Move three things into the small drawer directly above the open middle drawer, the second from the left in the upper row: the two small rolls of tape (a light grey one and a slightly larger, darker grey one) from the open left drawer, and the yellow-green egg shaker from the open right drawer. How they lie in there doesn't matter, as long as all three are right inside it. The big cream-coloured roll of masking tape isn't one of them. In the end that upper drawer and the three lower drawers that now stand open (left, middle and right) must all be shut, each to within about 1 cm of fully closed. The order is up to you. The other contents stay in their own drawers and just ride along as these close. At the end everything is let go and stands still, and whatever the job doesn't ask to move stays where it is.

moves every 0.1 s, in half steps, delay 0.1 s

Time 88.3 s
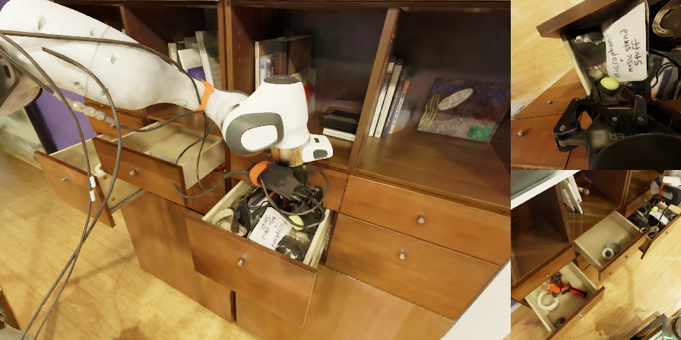C532 R538610375522597504431512572073e413517336

R496494500
R494496498
R492498498
R492498498
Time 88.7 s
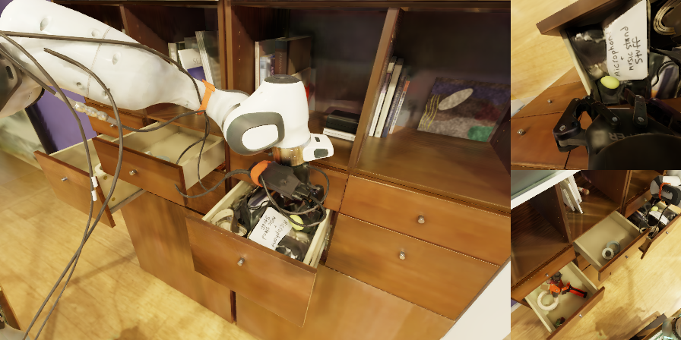C532 R538609375522597504431513572073e413517336

R492498498
R492498498
R492498498
R492498498
R492498498
R492498498
R492500498
R494500498
R496502498
R498500500
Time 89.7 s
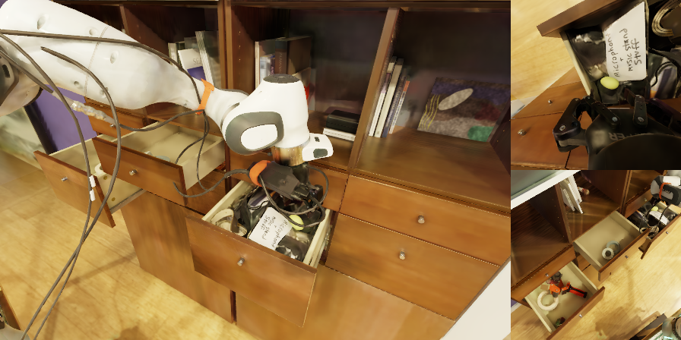C532 R537609375522597504431512572073e413517335

hold
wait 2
R502516504500500502491
R504534508502500502491
R505546510504500504493
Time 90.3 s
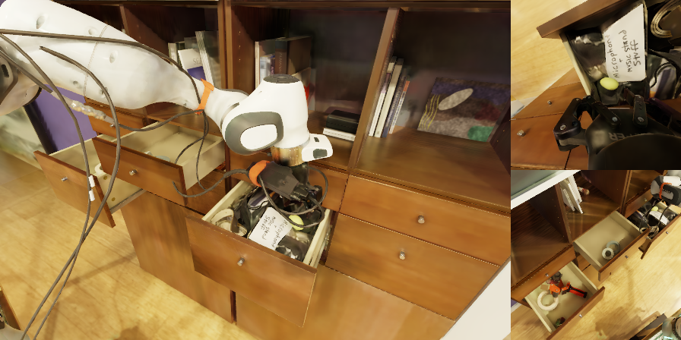C532 R536610375521598505431511572064e413517335

R509554511
R515546509
R520542507
R522534507
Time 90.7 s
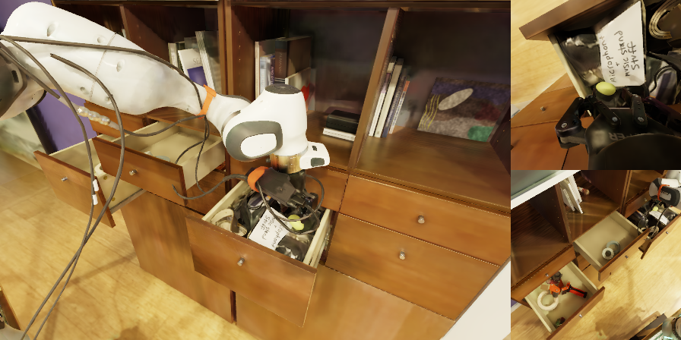C532 R535615376518598505431509572064e414518336

R526530508502498494500
R526526506502498494500
R526526506502498494500
R526528506502498494500
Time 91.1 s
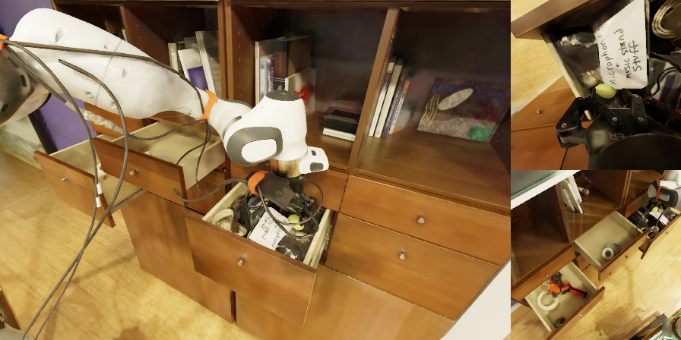C532 R535618376517598505431508572064e415520337

R526530506502498494500
R524528505502498494500
R524524503500498494500
R524518503500498494500
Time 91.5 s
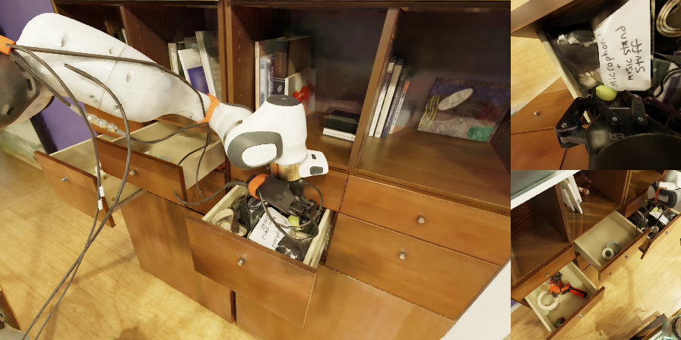C532 R535621376517598505431508572064e416520337

R524514503502498494500
R524512503502498494500
R524512503502500494500
R522512503502500494500
R520512503
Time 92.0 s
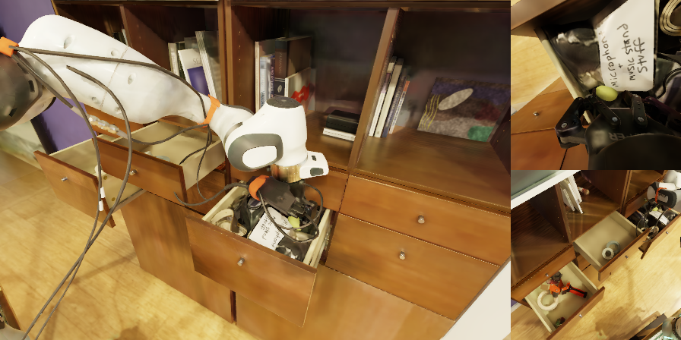C532 R536622376518598506431508572064e416521337

R514508503
R510502503
R508498502
R504494504
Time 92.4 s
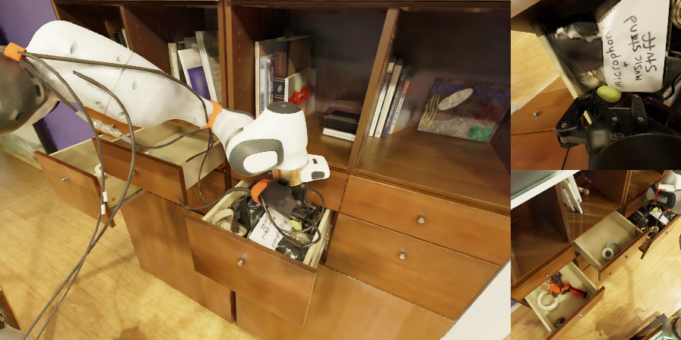C532 R537623377519598506431509572064e417522338

R502496502
hold
hold
hold
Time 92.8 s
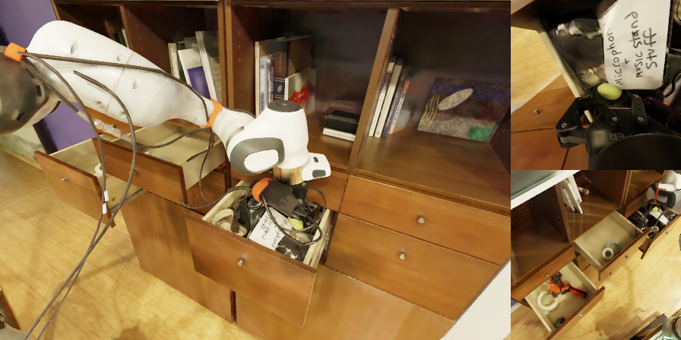C532 R538623377520598507431509572064e417522338

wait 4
R498498500498500500460
R498498500498500500460
R498498500498500500460
R498498500498500500460
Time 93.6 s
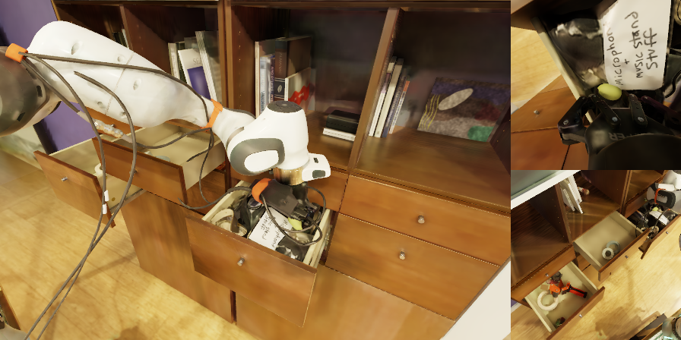C532 R538623377520598507431509572053e417522338

R498498500498500500460
R498498500498500500460
hold
hold
hold
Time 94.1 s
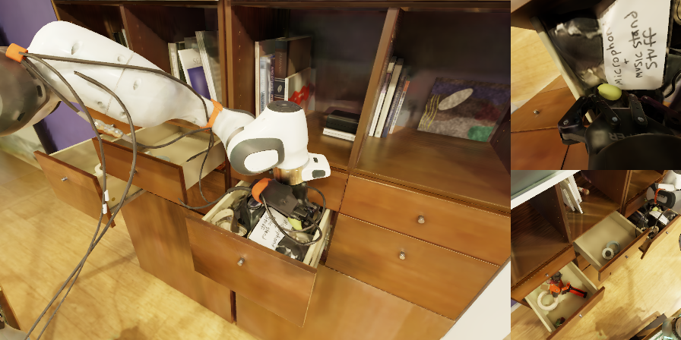C532 R538623377520598507431509572053e417522338

R498498496
R500498496
R500498496
R500498496
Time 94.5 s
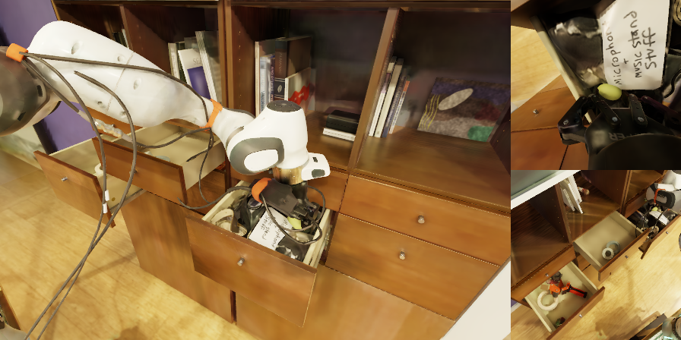C532 R538623377520598506431510571053e417522338

hold
hold
hold
hold
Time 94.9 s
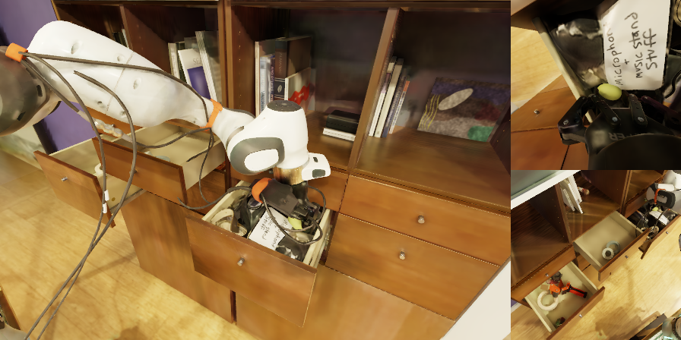C532 R538623377520598506431510572053e417522338

hold
R496474496
R492450492
R478426495
R462410498
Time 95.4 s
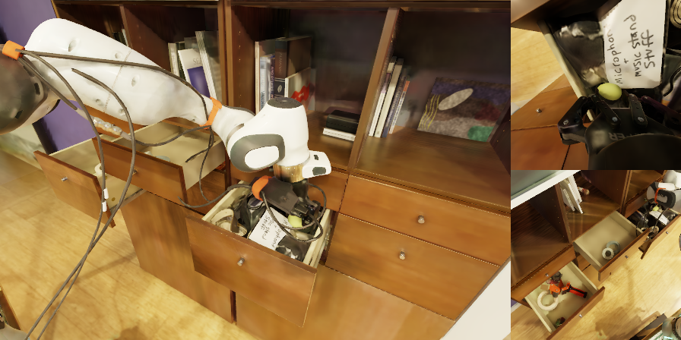C532 R538619376520598505431510572053e415520337

R427406512504498502490
R396408524506498502490
R370414530506498502490
R354418531506498502490
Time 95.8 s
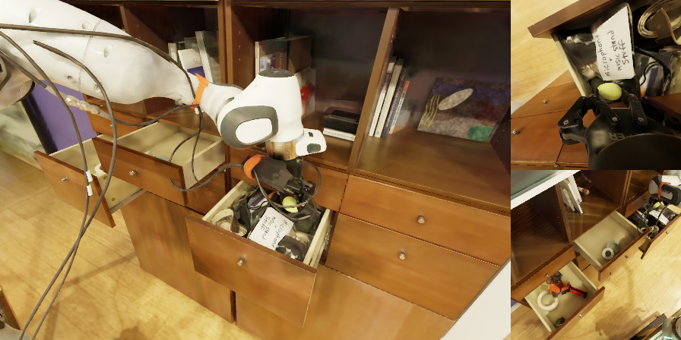C532 R530604380520598506431510572053e407513334

R348418529506498502490
R346420527506498502490
R346420527506498502490
R348420527508498502490
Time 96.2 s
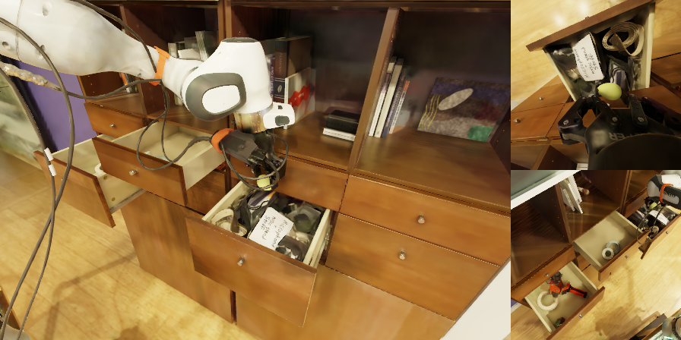C532 R513593385519598507431509572053e396505328

R362434530508498502490
R376446531506498502490
R388458531
R418476523
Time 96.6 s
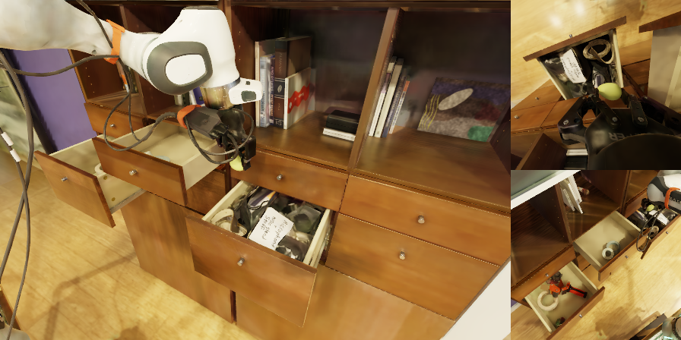C532 R496582390518598509431506572053e385499320

R422482529504498500490
R422484535
R413482543
R428484534
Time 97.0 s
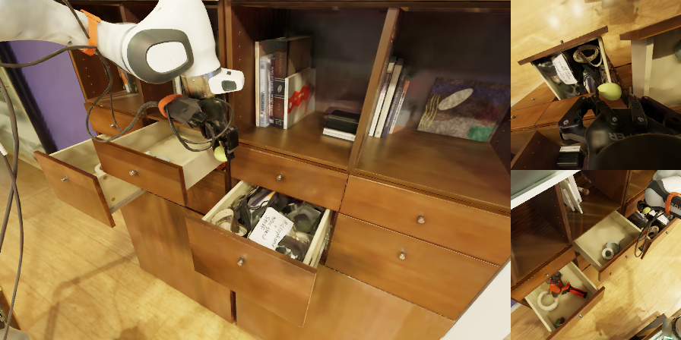C532 R484578396517598510431505572053e379497315

R427486540504496500490
R425490542
R419492551
R431494540
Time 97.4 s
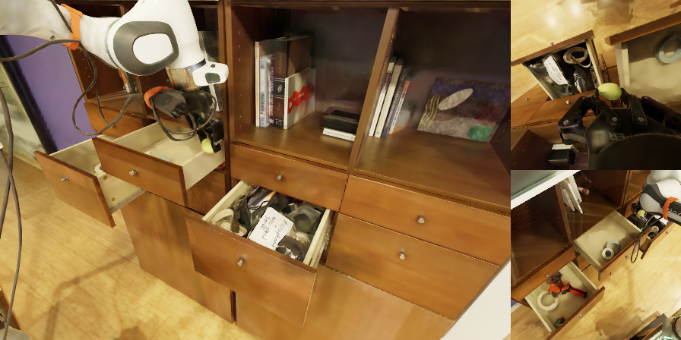C532 R475576403517598511431504572053e377497314

R431496546504498500490
R431500548
R425502556
R437502544
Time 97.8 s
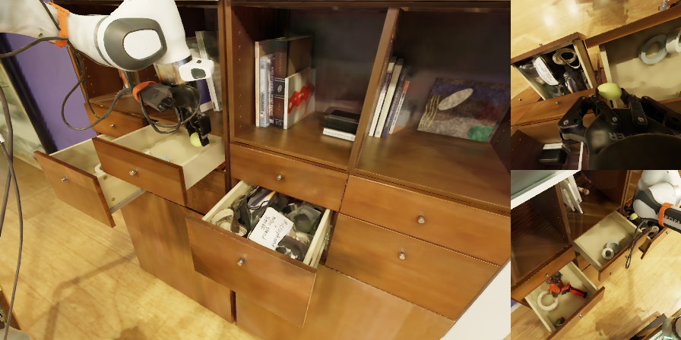C532 R466575410516598512431503572053e375497314

R435506548504496500490
R433512550
R426516558
R441514547
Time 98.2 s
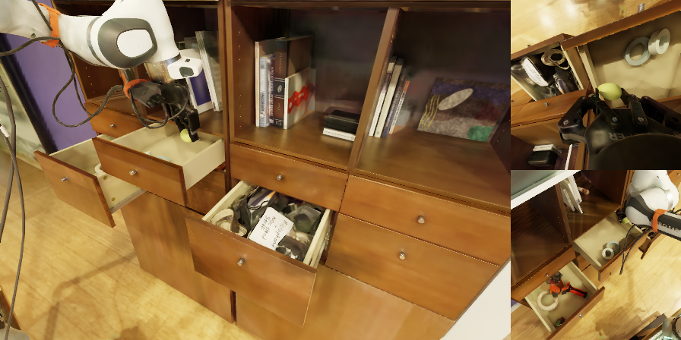C532 R457576417515598513430502572053e374497314

R451536541
R464560536504498496490
R474568531506498496490
R482578525506498496490
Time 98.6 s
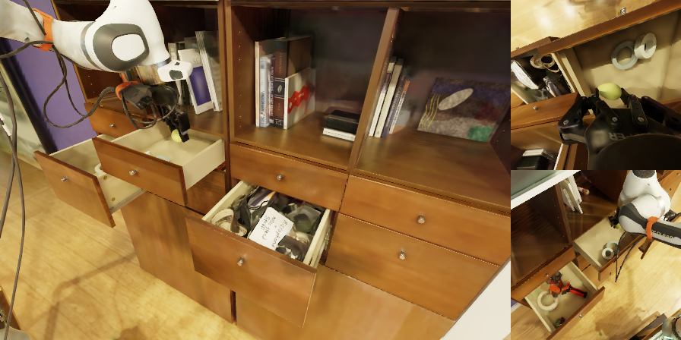C532 R450581422515598513430501572053e374497316

R491576519504498496490
R495570516504498496490
R497560514504498496490
R497546514506496496490
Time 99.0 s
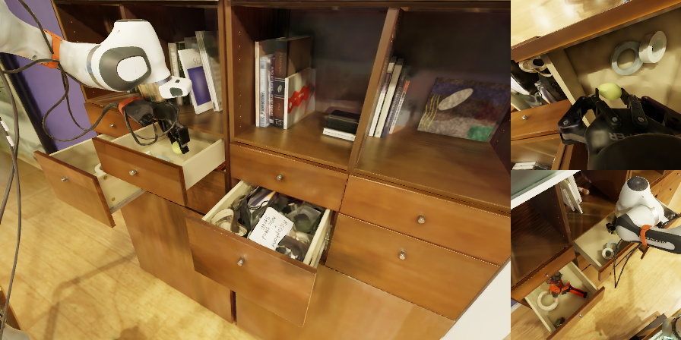C532 R450591423515598512430502572053e375497318

R497536514506496496490
R497530512506496496490
R497526512506498496490
R497526512506498496490
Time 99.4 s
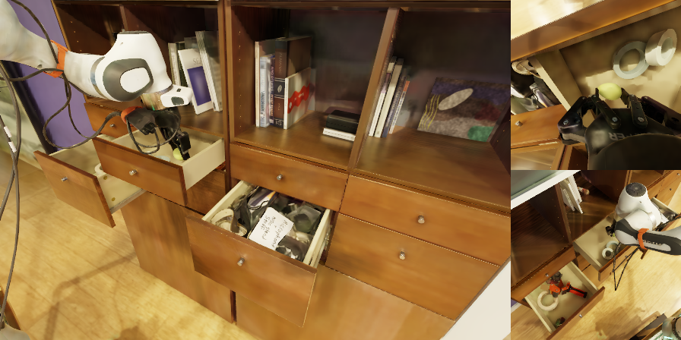C532 R449596423515598513430502572053e376497319

R497526510504498498490
R497528510504498498490
R497524512504498496490
R499518512506498496490
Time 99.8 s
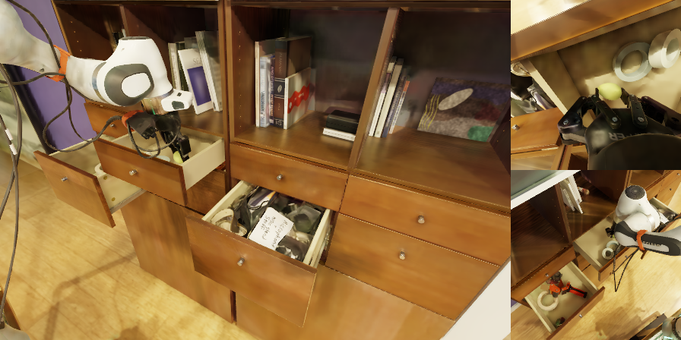C532 R449598423515598512430502572053e376498320

R499512512506498496490
R497508512506498496490
R497506510506498496490
R497506510506498496490
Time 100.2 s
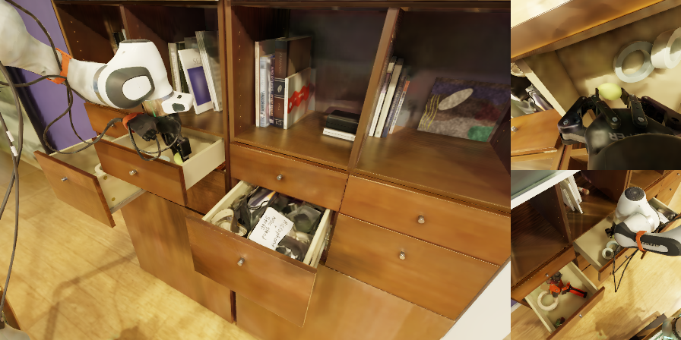C532 R450599423515598513430502572053e376498321

R496506508
R496504504
hold
hold
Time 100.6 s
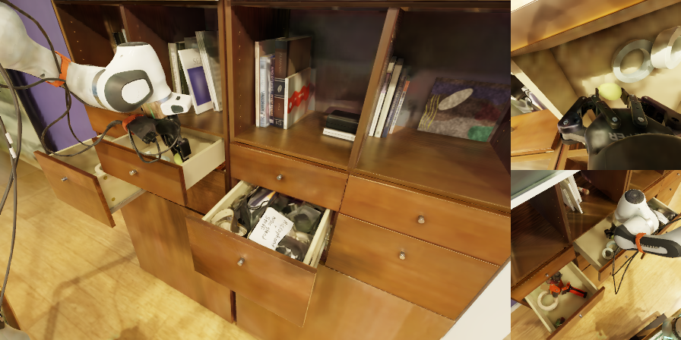C532 R449600424516598515430501571053e376498321

hold
hold
hold
hold
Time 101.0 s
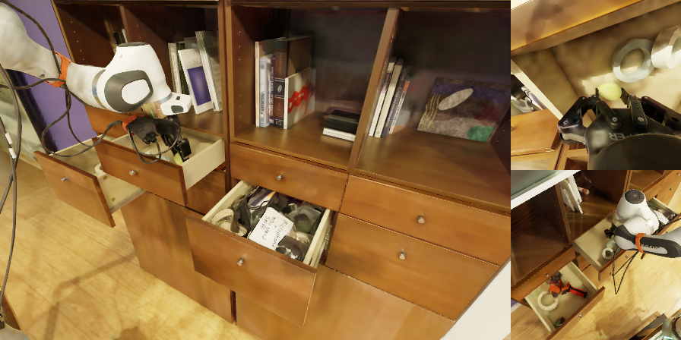C532 R449600424517597515430501571053e376498321

hold
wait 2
R498496500500498502514
R498494500500498502514
R500482500500498502514
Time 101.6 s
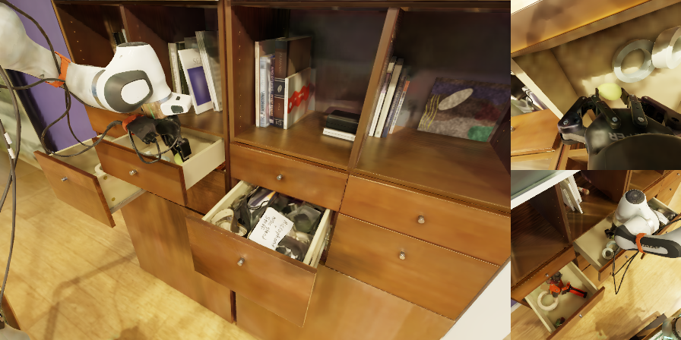C532 R449600424517597515430501571059e376498320

R500470500500498502508
R498440500
R498412500498494502500
R494378496496490504500
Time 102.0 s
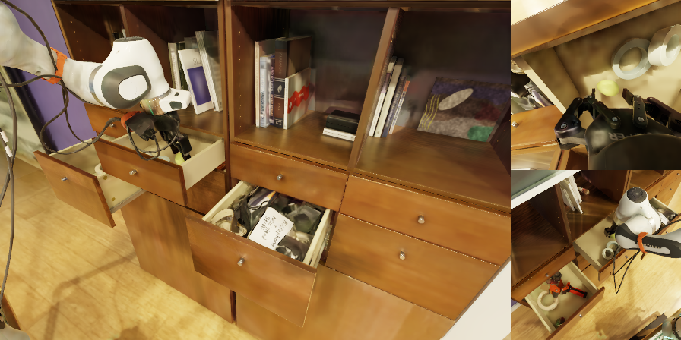C532 R449596424518597517430500571067e375497318

R492356492496486504500
R474362462496482504500
R454380435496478506500
R441424416496480506500
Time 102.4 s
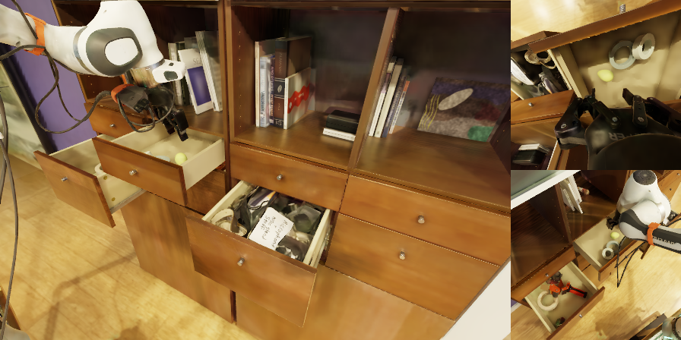C532 R449576422518597517427502568067e371496311

R437460408496482506500
R435490406498484506500
R450506425498486506500
R451510423498488506500
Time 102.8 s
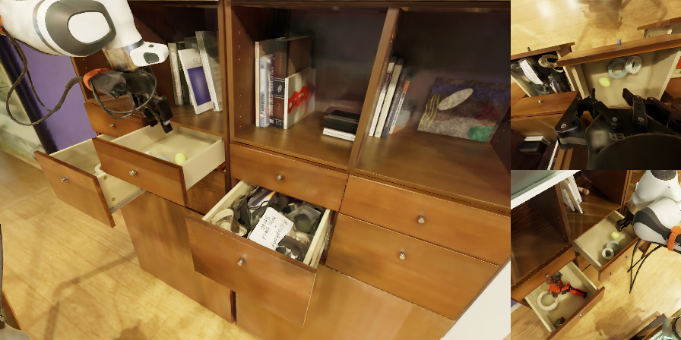C532 R440568409516597517422502562067e363497298

R451508419498488506500
R447506411498486506500
R456502427500488506500
R456514425500486504500
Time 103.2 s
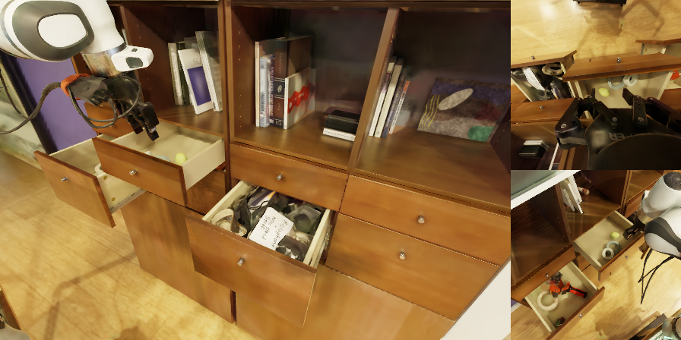C532 R434569399515597517419502559067e357499288

R456528425500486504500
R456538425498484506500
R469560446498484504500
R484576469500484504500
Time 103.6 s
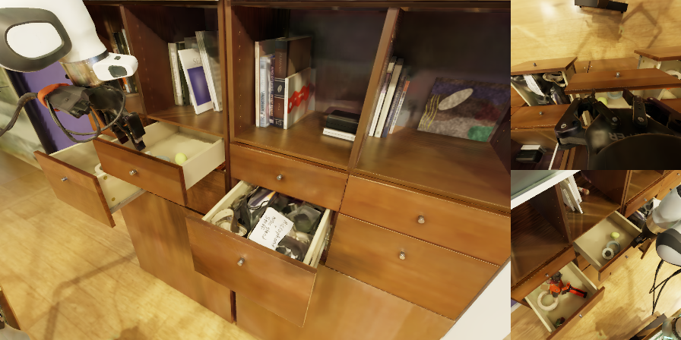C532 R428573390513598517416502554067e353502280

R497576490500486502500
R511568513502488502500
R518556529504490500500
R527536544504492500500
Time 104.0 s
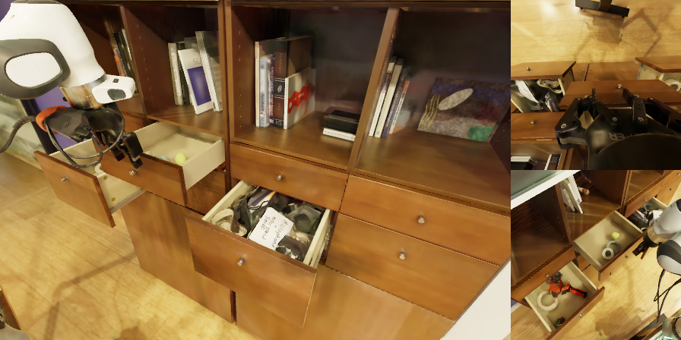C532 R427584388512598518414502551067e352502279

R531522552506492498500
R540512571508494498500
R547504587510494499500
R541500579508494500500
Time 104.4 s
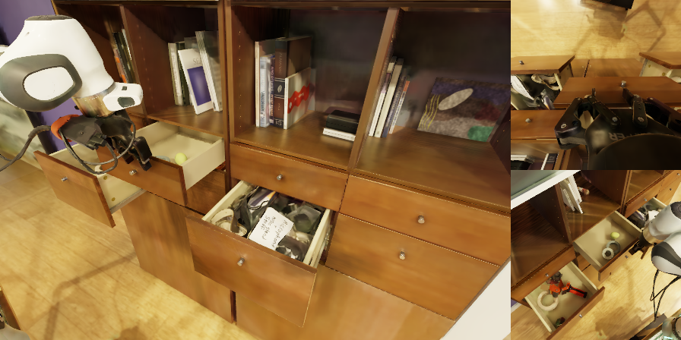C532 R431587394515597521413502550067e355500283

R549498591510496499500
R558498608514496497500
R559498612514498497500
R565498622516498497500
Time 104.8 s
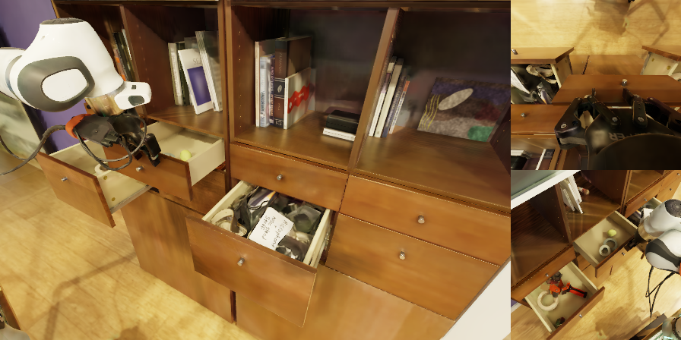C532 R435587401516596524413503549067e359498289

R568498628516498497500
R565498622514498497500
R567498626514498495500
R568498628514498495500
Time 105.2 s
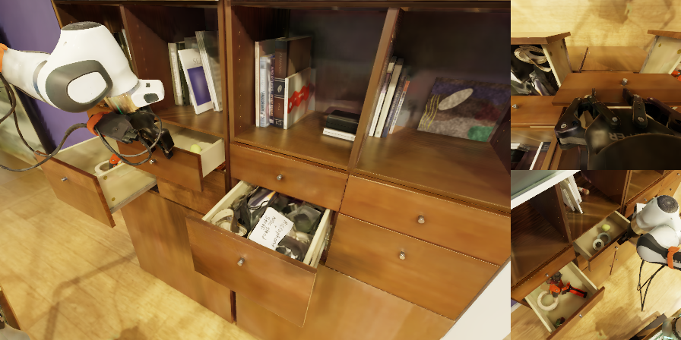C532 R441587413519594529413502549067e365496298

R565498622514498495500
R561498616514498497500
R558498610512498497500
R550498597512498497500
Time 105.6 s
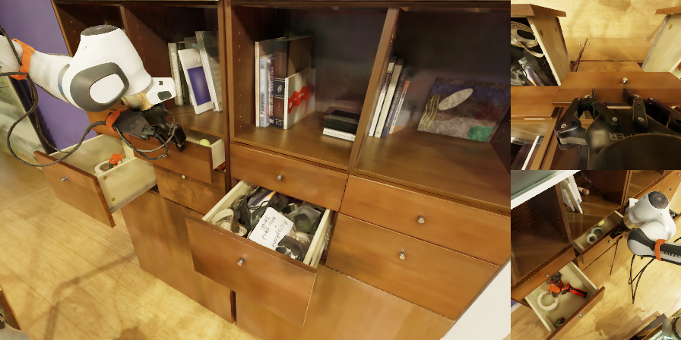C532 R446587423520592534413501549067e369496307

R547498591510498495500
R543498585510498495500
R541498581510498497500
R541498579510498497500
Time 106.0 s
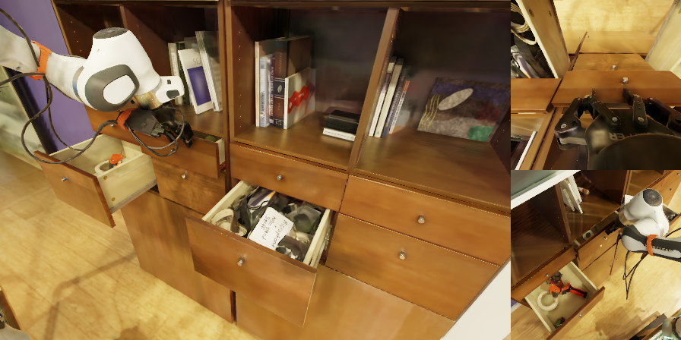C532 R450587430522590537413501549067e372496312

R541498579510498497500
R536498570508498496500
R534498568508498496500
R534498566506498496500
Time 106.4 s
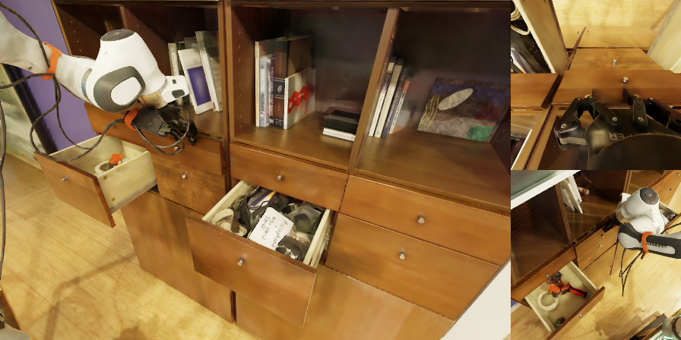C532 R452588434522590538413501549067e374497316

R532498564506498496500
R530498560506498496500
R530498562508498496500
R532498564508498496500
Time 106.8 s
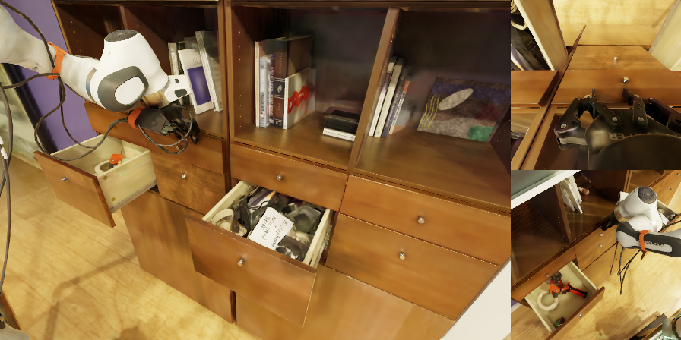C532 R453588436523589539413501549067e375497317

R534498566508498496500
R536496570508500496500
R536496570508500494500
R536496570508500494500
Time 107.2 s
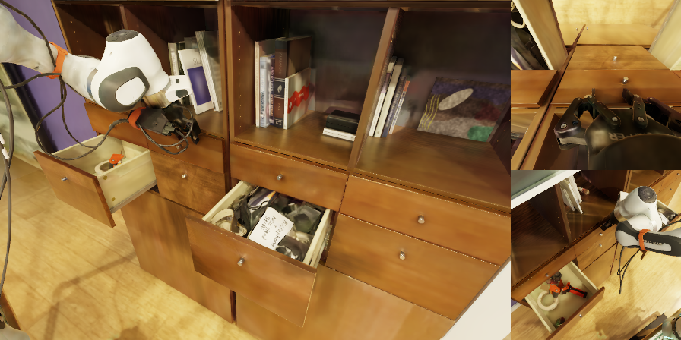C532 R453588436522589539413500549067e375497318

R536496570508500494500
R536496570508500494500
R536496570508500494500
R536496570508500494500
R536496570508500494500
R536496570508500494500
R521498543506500496500
R507498516504500496500
R496498498502500498500
R492502467
R488506439498500500500
R483510413494498502500
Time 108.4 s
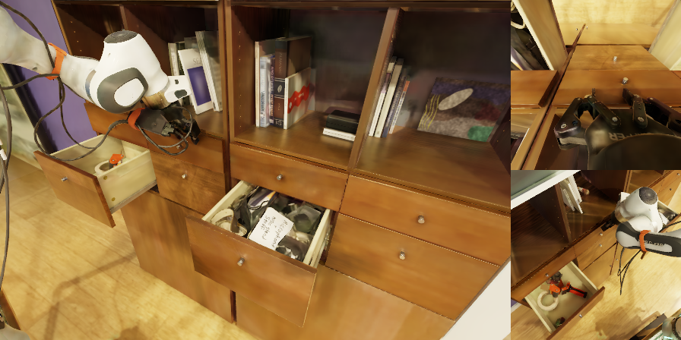C532 R453588435523589540413500549067e374497316

R487506423
R501510418494498502500
R513516415492496504500
R526522405490496503500
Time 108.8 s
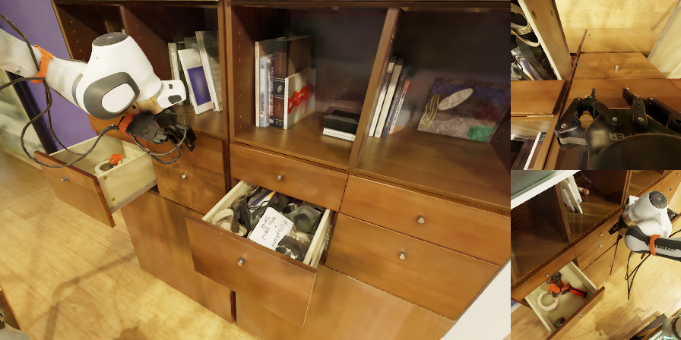C532 R452589423522590539413500550067e371496309

R525520421492496504500
R525520419492496506500
R525520417492494506500
R527522409490494505500
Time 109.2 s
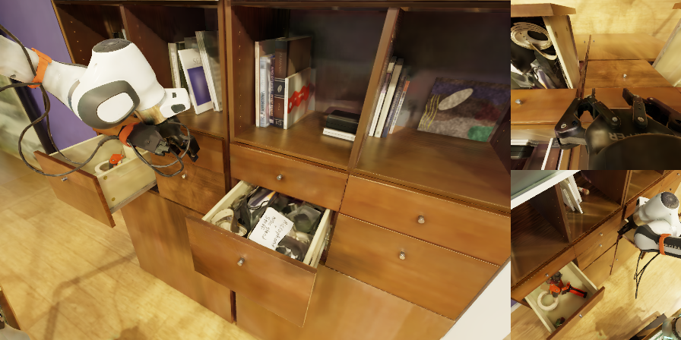C532 R457592413522591536414501550067e371496305

R521516425492494506500
R521516425492494506500
R523518421492494506500
R527522413492494508500
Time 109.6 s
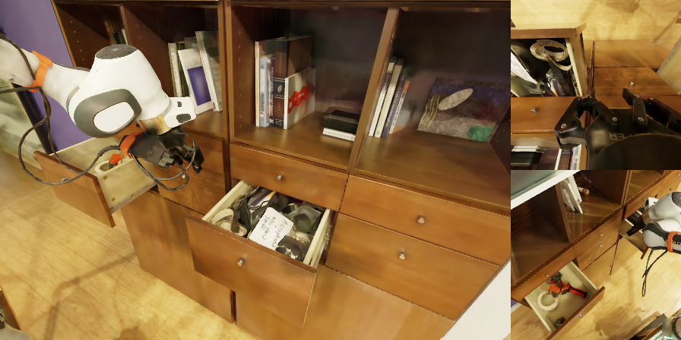C532 R462595400520592533413501550067e370496301

R523518425492496506500
R525518423492496506500
R525518421492494506500
R529520412492494506500
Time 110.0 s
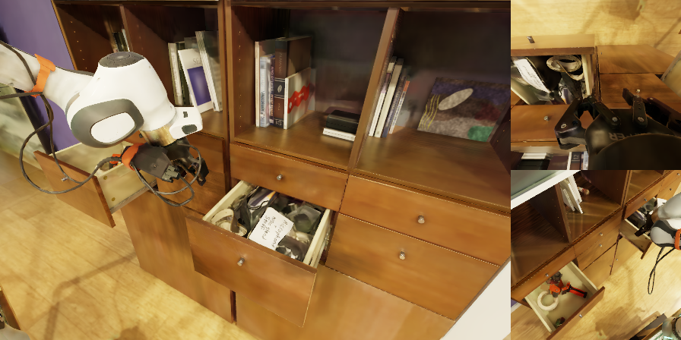C532 R466598389519593530414501550067e369496298

R525516425492494506500
R525516423492494506500
R525516421492494506500
R529520412492494506500
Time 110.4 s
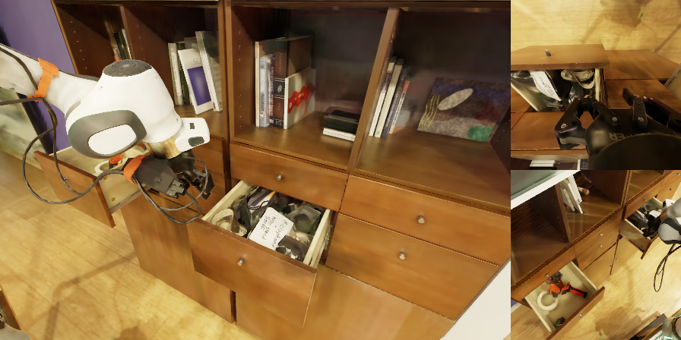C532 R470600378517594528414501550067e370497296

R525516425492494506500
R527516423492494506500
R527516421492494506500
R533520412492494506500
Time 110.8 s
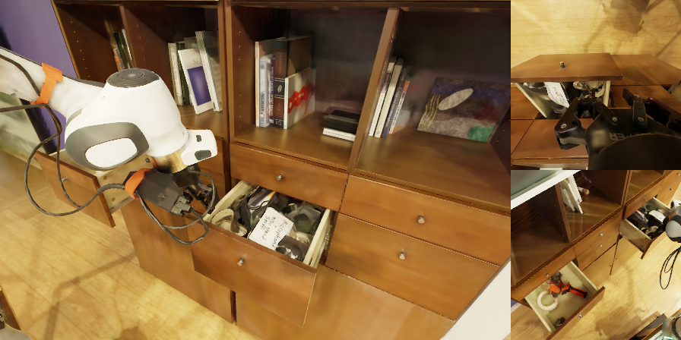C532 R474603369516595526414501550067e370497295

R528516426492496506500
R534526428492496506500
R540536430490494505500
R546546427488494507500
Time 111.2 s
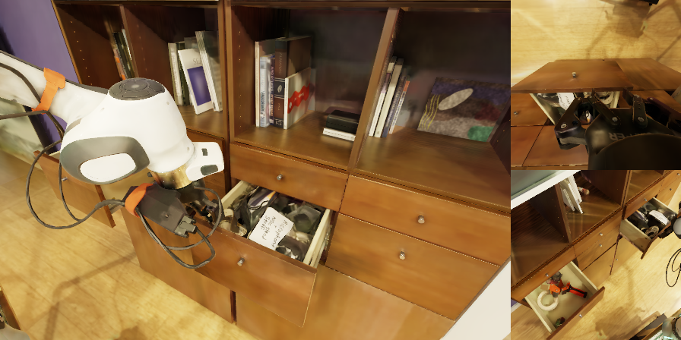C532 R478605358515596524414501550067e371497295

R558562441488496507500
R567570458488496507500
R567558492492496504500
R567542520496496500500
